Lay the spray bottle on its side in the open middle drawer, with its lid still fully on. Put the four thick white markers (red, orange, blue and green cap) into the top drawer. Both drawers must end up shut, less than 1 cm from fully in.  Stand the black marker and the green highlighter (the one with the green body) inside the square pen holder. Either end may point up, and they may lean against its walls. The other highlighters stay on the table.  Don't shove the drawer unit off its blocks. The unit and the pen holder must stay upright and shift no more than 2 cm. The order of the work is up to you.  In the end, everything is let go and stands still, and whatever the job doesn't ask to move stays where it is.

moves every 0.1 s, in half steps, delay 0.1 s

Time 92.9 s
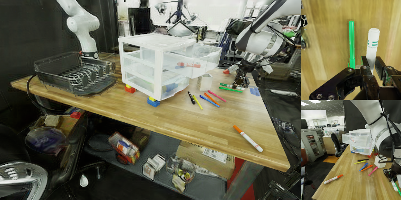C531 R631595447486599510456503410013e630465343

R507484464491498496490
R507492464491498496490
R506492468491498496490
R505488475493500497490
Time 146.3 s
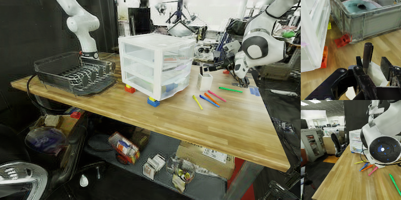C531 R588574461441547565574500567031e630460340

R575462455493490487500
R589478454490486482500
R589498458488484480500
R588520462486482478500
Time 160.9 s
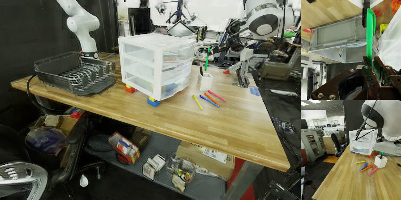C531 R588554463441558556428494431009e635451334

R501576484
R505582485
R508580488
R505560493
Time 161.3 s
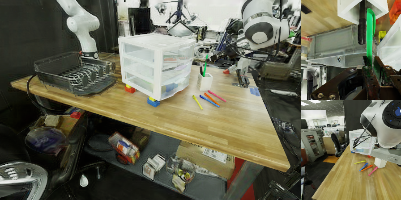C531 R588565460441559556428493431009e635455337

R504548497
R502538502
R500532502
R500528502
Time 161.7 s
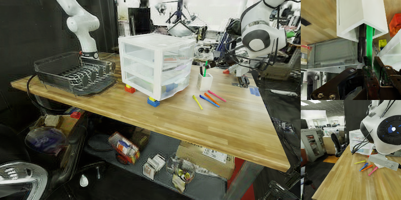C531 R588572459442559556428494431009e635458339

R500526502
R501518504
R501518504
R501516504
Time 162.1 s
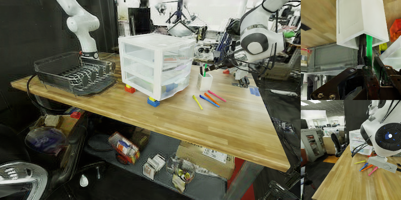C531 R588575459442560556427494431009e635460340

R500514502
R500512502
R500510502
R500508502
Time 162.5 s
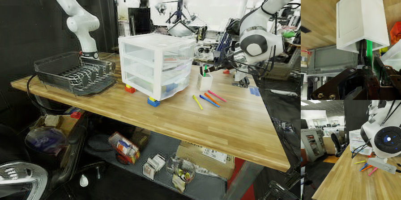C531 R588577459442560556427494432009e635461341

R501506504
R501504504500500502522
R501502504500500502522
R500502502500498502522
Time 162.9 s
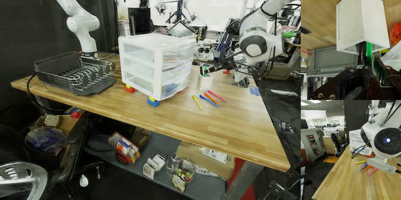C531 R588578459442560556427494432010e635461341

R500502502500498502521
R500502502500498502511
hold
hold
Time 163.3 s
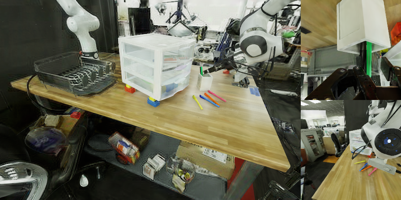C531 R589578459442559556427493432032e635462342

hold
hold
hold
hold
hold
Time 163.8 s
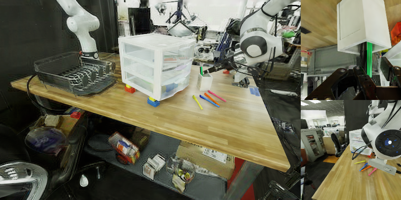C531 R589578459441559556428493431031e635462342

hold
hold
hold
hold
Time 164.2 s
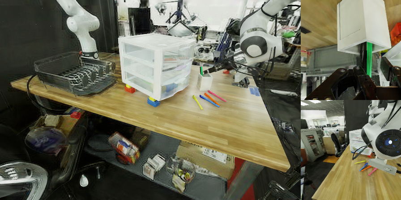C531 R589578459441559556428494431031e635461341

hold
R515466485
R531432469
R541396459
R544368446
R543354438
R537352431
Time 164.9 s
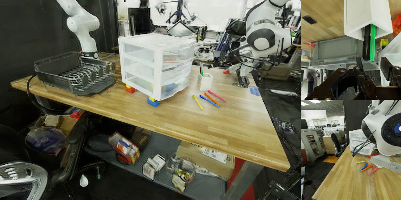C531 R593567459442558557428495431031e637455337

R526394436
R515438444494502501500
R509476453494502501500
R507500462492502502500
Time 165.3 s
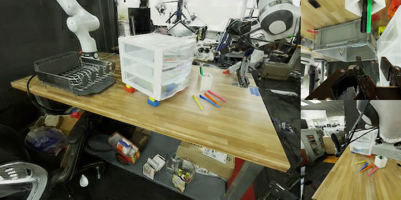C531 R596551455442558557428496431031e638444328

R506504470495502503500
R505500475495502503500
R506494480
R506488489
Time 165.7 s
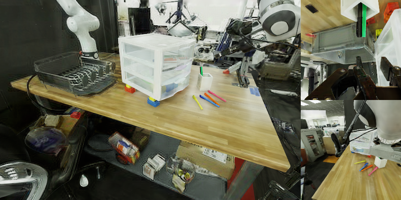C531 R596553452442559556428494431031e638443327

R505486493
R502490498
hold
R498504502
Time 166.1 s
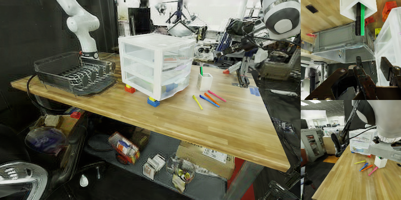C531 R597550450442559556428493431031e638441325

R498506502
R499506504
R499506504
R499504504
R497504505
R497504505
R497504505
R497504505
R499504506
R499502506
R499500506
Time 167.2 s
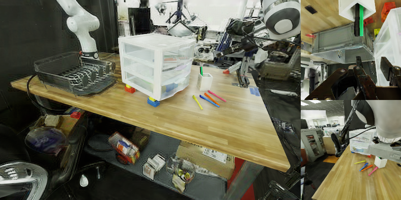C531 R597551450441559556428493431031e638441325

R500498508
R499498506
R501500506
hold
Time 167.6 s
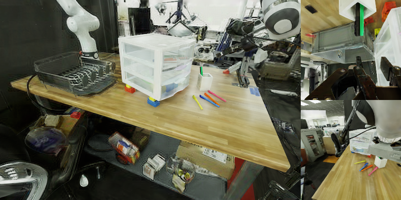C531 R597551451441559556428493431031e638441325

hold
hold
hold
hold
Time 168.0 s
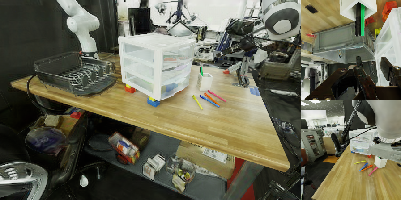C531 R597551451442559556428493431031e638442325

done
